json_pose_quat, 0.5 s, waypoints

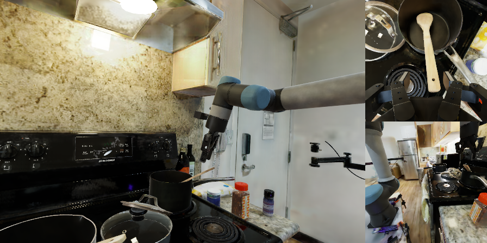R 574 104 211, 23 12 -96, 49 -87 0, 55. Camera 75 600 332, 80 -60 1, -60 -80 5
{"arm": {"position": [0.574, 0.104, 0.211], "rotation": [0.031, -0.959, -0.251, -0.129], "gripper": 0.055}}

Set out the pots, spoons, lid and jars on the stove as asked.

{"arm": {"position": [0.596, 0.103, 0.138], "rotation": [0.039, -0.945, -0.300, -0.124], "gripper": 0.045}}
